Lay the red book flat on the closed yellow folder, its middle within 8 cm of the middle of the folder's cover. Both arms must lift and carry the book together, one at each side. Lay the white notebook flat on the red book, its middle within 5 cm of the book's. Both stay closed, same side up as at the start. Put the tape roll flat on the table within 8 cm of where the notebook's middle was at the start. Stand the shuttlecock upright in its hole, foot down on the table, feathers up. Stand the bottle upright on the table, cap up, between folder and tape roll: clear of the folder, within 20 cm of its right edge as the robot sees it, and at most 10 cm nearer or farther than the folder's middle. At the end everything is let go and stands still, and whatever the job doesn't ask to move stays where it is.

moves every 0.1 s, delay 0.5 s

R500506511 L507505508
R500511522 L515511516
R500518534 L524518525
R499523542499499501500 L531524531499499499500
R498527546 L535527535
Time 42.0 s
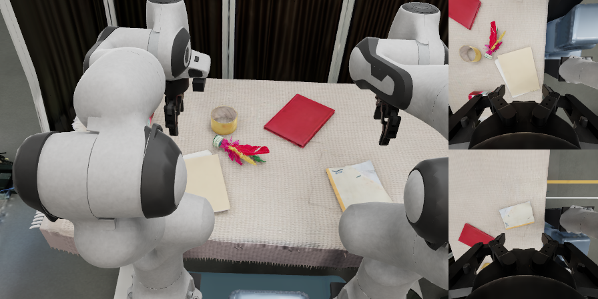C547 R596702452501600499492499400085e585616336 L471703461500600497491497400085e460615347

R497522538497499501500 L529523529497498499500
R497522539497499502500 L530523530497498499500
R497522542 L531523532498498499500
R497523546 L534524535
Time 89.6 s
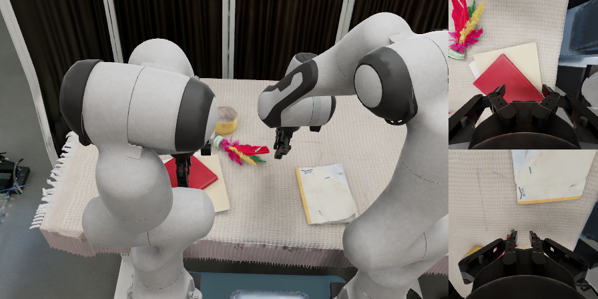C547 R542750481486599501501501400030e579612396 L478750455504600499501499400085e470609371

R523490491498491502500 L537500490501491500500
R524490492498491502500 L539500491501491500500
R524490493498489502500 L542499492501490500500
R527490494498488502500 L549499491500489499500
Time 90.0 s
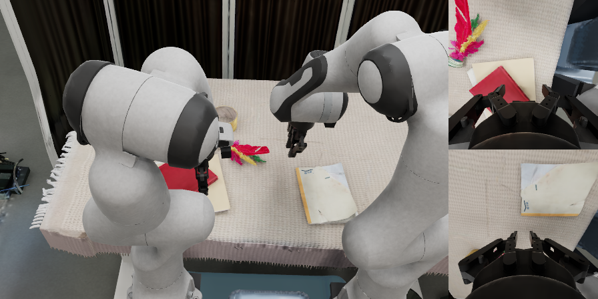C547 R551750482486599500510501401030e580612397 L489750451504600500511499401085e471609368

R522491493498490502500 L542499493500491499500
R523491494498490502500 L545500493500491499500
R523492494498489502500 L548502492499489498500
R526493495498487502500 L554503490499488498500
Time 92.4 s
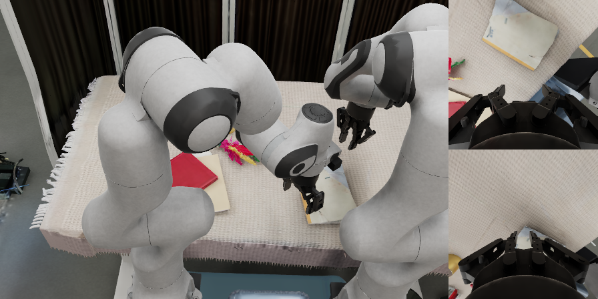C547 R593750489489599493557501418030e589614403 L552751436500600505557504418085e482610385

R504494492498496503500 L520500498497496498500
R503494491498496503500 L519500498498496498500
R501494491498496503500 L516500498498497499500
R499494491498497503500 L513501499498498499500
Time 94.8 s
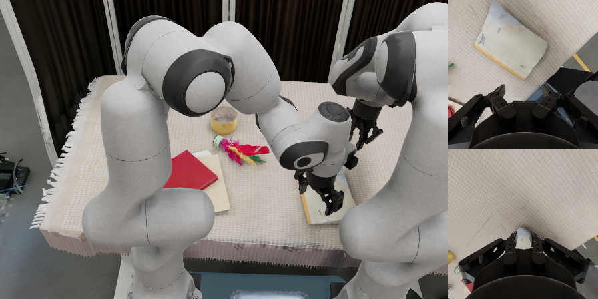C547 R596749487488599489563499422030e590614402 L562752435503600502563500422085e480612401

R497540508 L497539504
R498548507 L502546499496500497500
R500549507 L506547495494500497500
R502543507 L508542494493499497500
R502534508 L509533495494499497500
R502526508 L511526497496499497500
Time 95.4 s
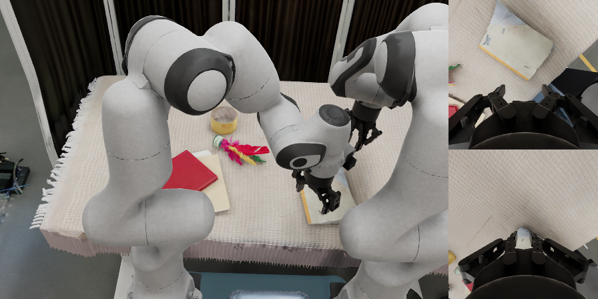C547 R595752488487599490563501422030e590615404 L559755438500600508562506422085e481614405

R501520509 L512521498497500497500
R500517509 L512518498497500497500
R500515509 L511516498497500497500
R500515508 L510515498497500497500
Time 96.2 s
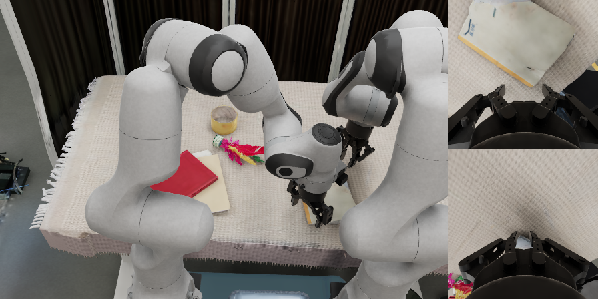C547 R594768487488599490563500422030e590620415 L559771439500600504562503422085e486622421

R500510507 L509509498497499497500
R501509507 L508507497497500497500
R502508507 L507506497497500497500
R502508507 L507506496498500497500
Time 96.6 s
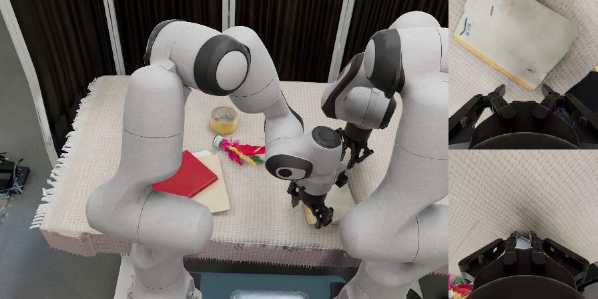C547 R594769486488599490563500422030e589621416 L559773439500600505562504422085e488623422

R502508507 L507506496498500497500
R501507506 L505505497498500498500
R501506506 L504504498
R500503504 L502502499
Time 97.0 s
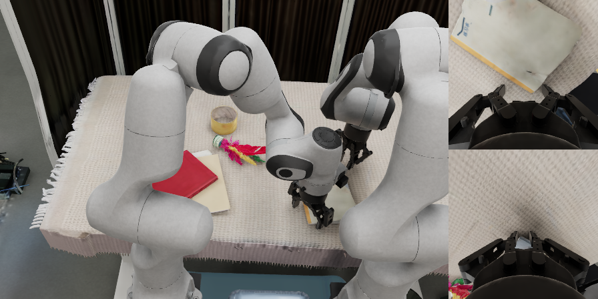C547 R593770486488599490563500422030e589621417 L560774440501600504563503422085e489625424

R500501503
hold
hold
hold
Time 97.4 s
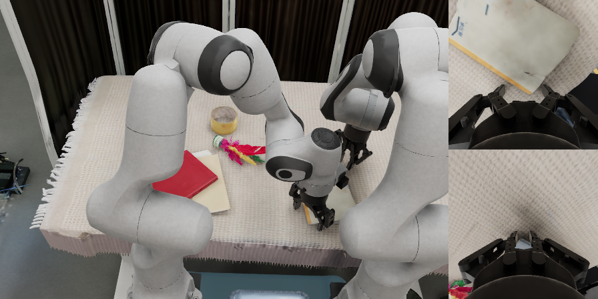C547 R594772488488599490563500422030e589622418 L561775439502600503563501422085e489625424

R500499498
R500499498
R500499498
R500499498
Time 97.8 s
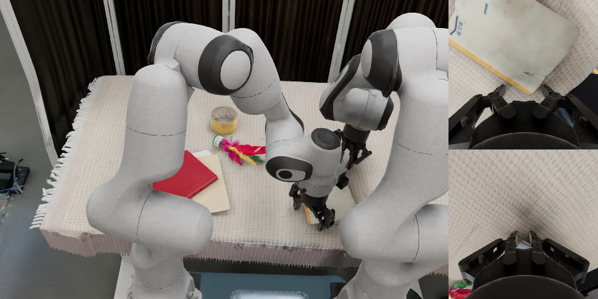C547 R594772489488599490563500422030e589623419 L561776439502600503563501422085e489625425

R499499498
R499499498
R498499497 L503500501
R498500496 L504500502
R497500494 L505500504
R496501493 L506500505
R495501492 L508501506
R494501491 L509501508
R493501489 L508502508
R492501487 L506502509
R500500500 L500500500
R500500500
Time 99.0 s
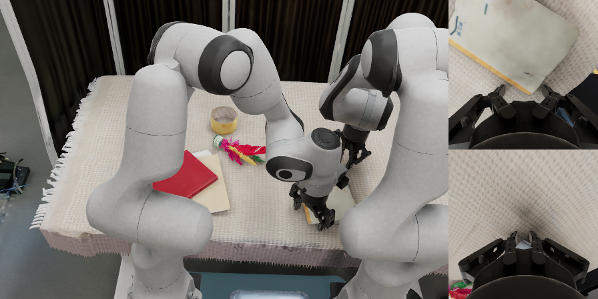C547 R593772488488599490563500422030e589623419 L562775439502600503563501422085e489626425

hold
hold
R499500498 L500500501
R498500496 L500500501
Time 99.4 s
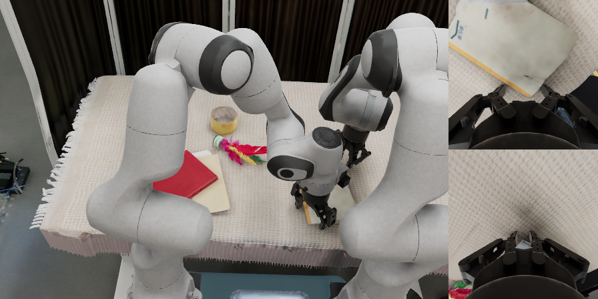C547 R593772488488599490563500422030e589623418 L563775440503600503563500422085e489626426

R497499494 L502500503
R496500493 L503500504
R495500491 L504500506
R494500489 L505500508
R493500487 L506500510
R492500485 L505500510
R492500486 L502500507
R493500487 L501500505
R494500488 L501500506
R494500489 L501500506
R494500489 L501500505
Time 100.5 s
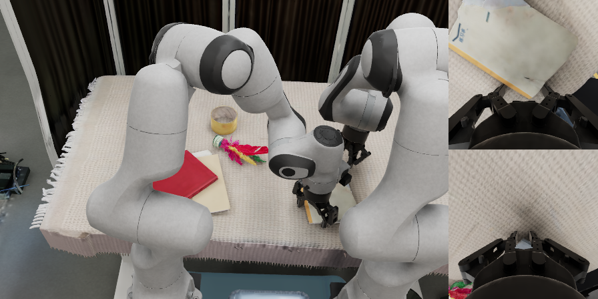C547 R593772488488599490563500423030e589623418 L564775441504600503563500422085e489627426

R494500489 L501499506
R494500490 L501500505
R494500491 L501500505
R494499493 L501499506
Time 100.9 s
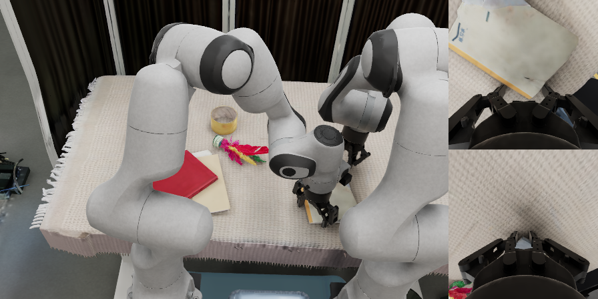C547 R592772487488599491563500423030e589622418 L564775441503600503563500422085e489627426

R494500494 L501499506
R494500494 L501500505
R494500494 L501499506
R494500494 L501499506
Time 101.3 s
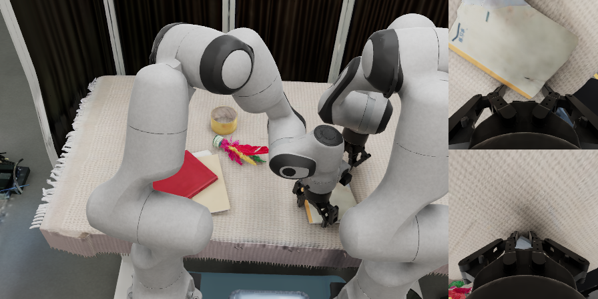C547 R592772486488599491563501423030e589622417 L564775441503600503563500422085e489627426

R494500494 L501499505
R494500494 L501500506
R494500494 L501499506
R494500494 L501499505
R494500494 L501499506
R494500494 L501499506
R495498493 L503497506
R495495493 L505495507
R495488493 L505486507
R495481493 L505478507
R496469493 L505462508
R497458495 L504448511
R498464496 L503452514504502499500
R499475494 L501461515505502499500
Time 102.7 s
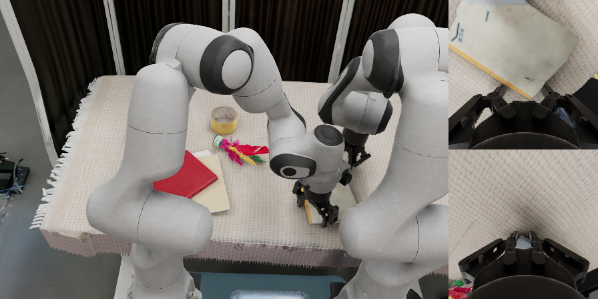C547 R592772486488599492563501422030e589621416 L564775441503600502563500423085e489626426

R499488492497501500500 L499476514506503499500
R499497490496500500500 L499487512505503499500
R500501491495500500500 L500491511504502499500
R500500493496500499500 L502490512504502498500
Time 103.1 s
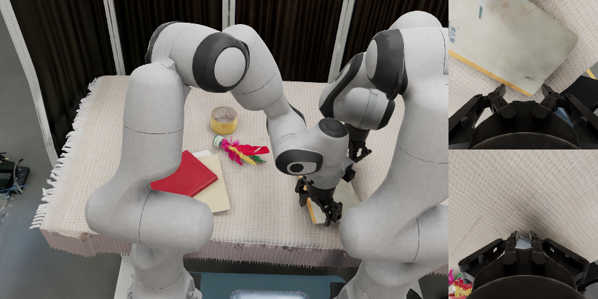C547 R591763486487599493563503422030e589618411 L566769440502600497565497424085e487625425

R500499496496500499500 L503490513504502498500
R502497501 L501491511504502499500
R507495508 L496494506503502500500
R509494510 L494496503503502501500
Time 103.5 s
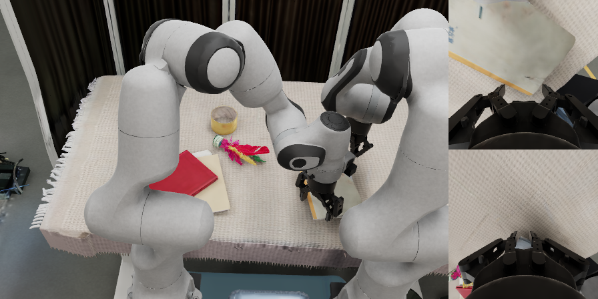C547 R591761485487599493563503422030e589616407 L565766440501600499564498423085e485622422

R509495510 L493496503503502501500
R506497508 L494496502
R503500505 L494497500
R500502502 L495498499
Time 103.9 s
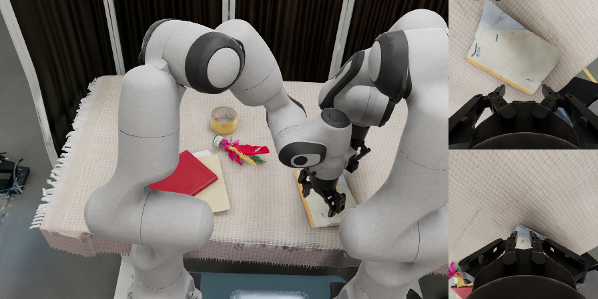C547 R589762482487599489563500422030e589616407 L567765442503600500564498423085e485622421

R499503500 L497500498
R499503500
R499503500
R499503500 L502501499
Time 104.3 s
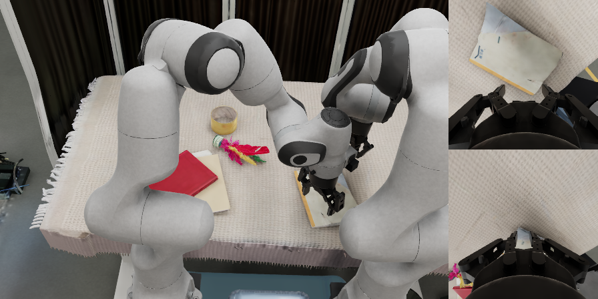C547 R591760484488599490563500422030e589616407 L566764443503600502563500422085e485621420

R499503500 L502501500
R499503501 L502501500
R499502501 L502501500
R500501502
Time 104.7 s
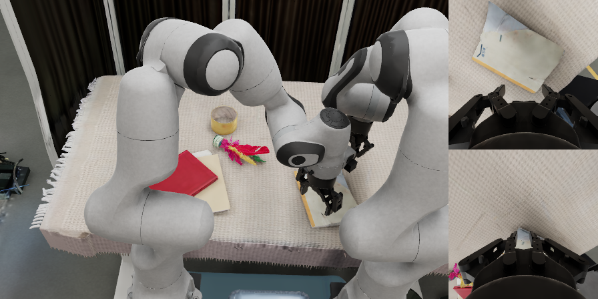C547 R591760484488599490563500422030e589616407 L565764443502600503562501422085e484620419

R500500502
hold
hold
hold
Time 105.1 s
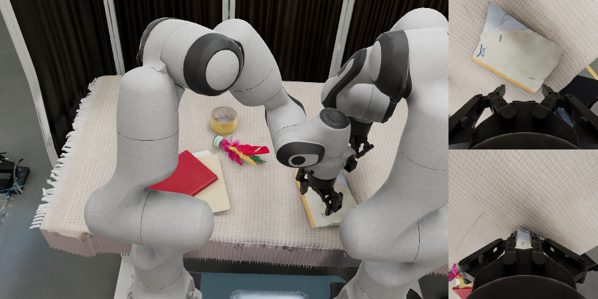C547 R591761484488599489563499422030e589616407 L565763443502600503562501422085e484620419

hold
hold
Le508498490
Le516494478
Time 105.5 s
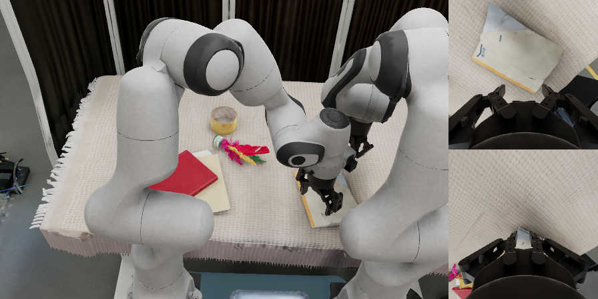C547 R591760484488599489563499422030e589616408 L565764443502600503562501422085e486620418

Le523492466
L501495499
L500490500
L498490501
L494495503
L492500502
L495503499
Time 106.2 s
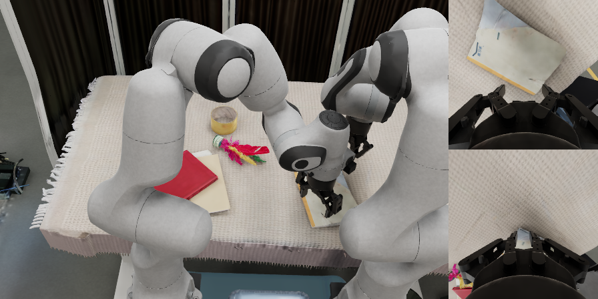C547 R591760484488599489563499422030e589616408 L566766443502600501563500422085e489620415

L499504497
L502503497
L504502498
L503501499
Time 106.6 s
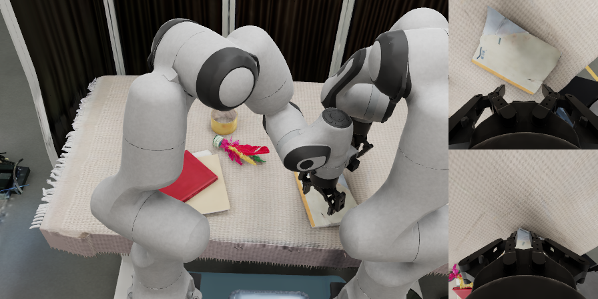C547 R591760484488599490563500422030e589616408 L565763444502600503562501422085e490618410

L502502500
L502502501
L501502501
L501502501
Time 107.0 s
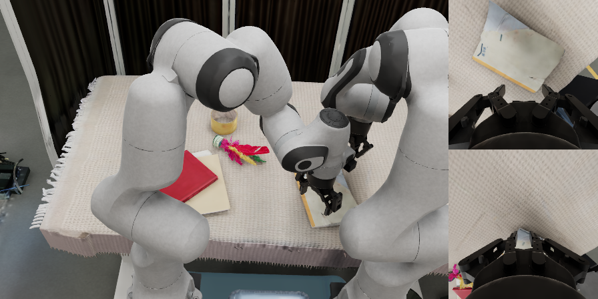C547 R591761484488599490563500422030e589616408 L565763443502600503562501422085e490618410

L501502500
L502502500
L502502500
L502501501
hold
L502500501
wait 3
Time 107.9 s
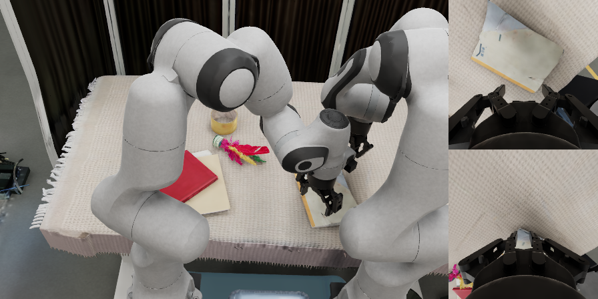C547 R591761484488599490563500422030e589616408 L565764443502600503562501422085e491618410

hold
hold
hold
R501499504501498500500 L497500493500498500500
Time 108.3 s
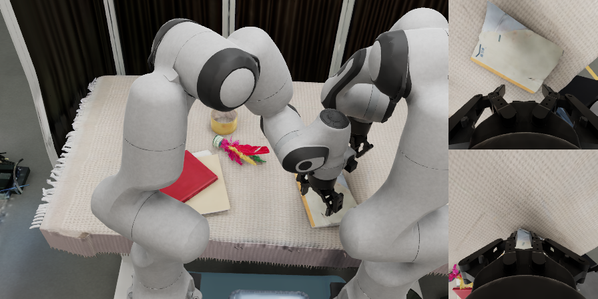C547 R591761484488599490563500422030e589616408 L565764443503600502563500422085e491618410

R503499509501496501500 L494500486500496500500
R505506513500494501500 L491507477500494500500
R506511517500493501500 L490511471500493500500
R506514518500493500500 L490512472500494500500
R504518514499494500500 L492514482501496500500
R502519510499495500500 L494514493
R501519507500496500500 L496515500
R500516506 L498514501
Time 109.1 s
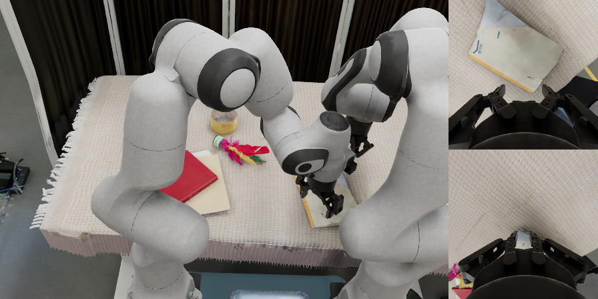C547 R592761485488599490565500424030e589617409 L565766439502600502566500425085e492619410

R500513505 L499513501
R500511505 L501511501
R501508505 L502508501
R500507504 L504507502
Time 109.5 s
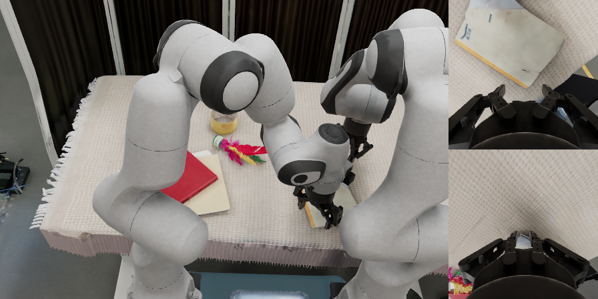C547 R592766487489599490567500426030e589619413 L563769435502600502568500427085e493619410

R499507503 L505507503
R498506503 L504505503
R499504504 L504504502
R500503504 L503502501
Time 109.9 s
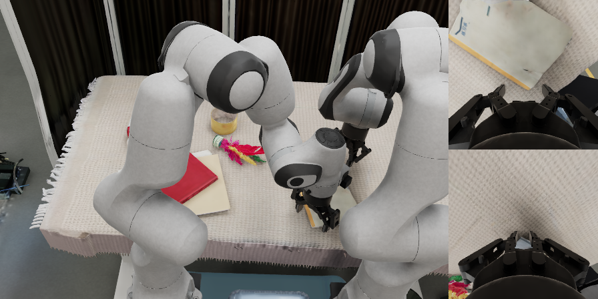C547 R592770487489599490568499426030e589621416 L562773435502600502569500427085e495621412

R500501504 L502501501
R500501504
R500501504
R500501504
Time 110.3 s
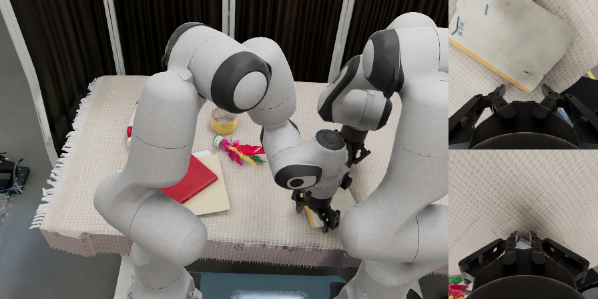C547 R592771487490599490568499427030e589622417 L563775436502600501569500427085e496622413

R501501504
R501501503
hold
hold
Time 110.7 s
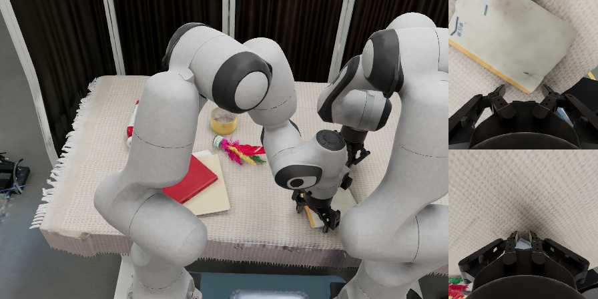C547 R592771487489599490568500427030e589622417 L563775436502600502569500427085e497623414

hold
hold
hold
R498499498 L501501501
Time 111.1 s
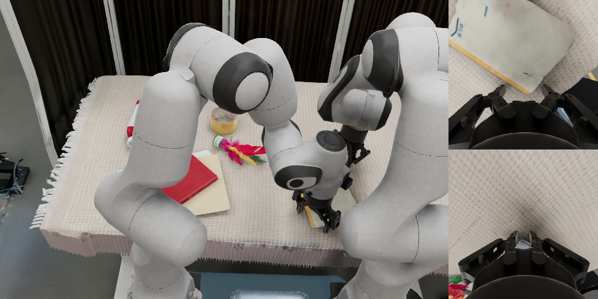C547 R592771488489599490569501428030e589622418 L564775436502600503569500427085e497623414

R497500497 L502502503
R496500496 L503502504
R495501494 L503503505
R494501492 L504503505
R494501490 L504503505
R494501488 L504502505
R494501487 L504502506
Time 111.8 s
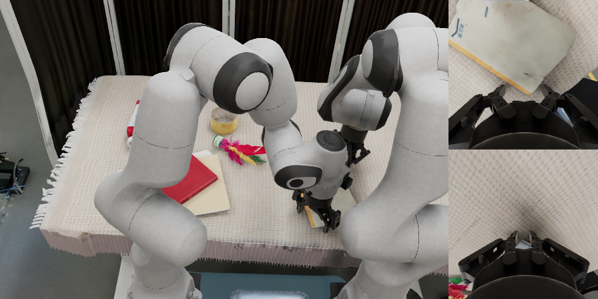C547 R592772488489599490569501428030e589622418 L564775437502600503569500427085e497623414

R495500487 L505502508
R494499485 L506502509
R494499485 L506502509
R494499485 L504503508
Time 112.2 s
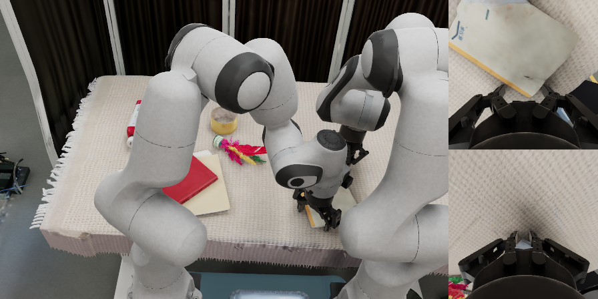C547 R590772487488599489569500428030e589622418 L564775437502600503569500428085e498623415

R494499486 L502502505
R494499486 L501502504
R495499487 L501502504
R495499489 L501502504
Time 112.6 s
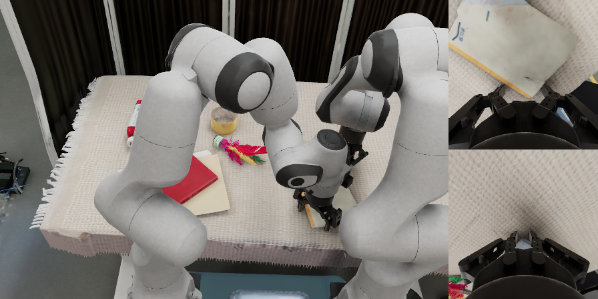C547 R590772487488599490569501428030e589622418 L565775439503600503569500428085e498624415

R494499490 L501502504
R494499491 L501502504
R494499491 L501502504
R494499491 L501502504
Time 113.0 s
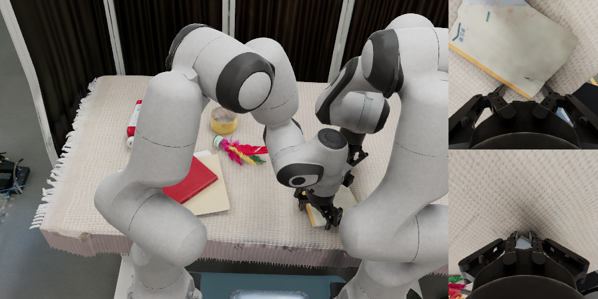C547 R590772486489599491569501428030e589622417 L566775439503600503569500428085e498624415

R494499491 L501502504
R494499491 L501502504
R495499491 L501502504
R495499491 L501502504
R495499491 L501502504
R495499491 L501502504
R496499491497500501500 L502500506
R498499491497500500500 L502498509
R499497491497500500500 L501496509
R499495490497500500500 L501494509
R500492490497500500500 L500491510
R500489490497500500500 L499487510
R501484489497500500500 L499481510
R501480489496500500500 L499474511
R502476489496500500500 L499466511
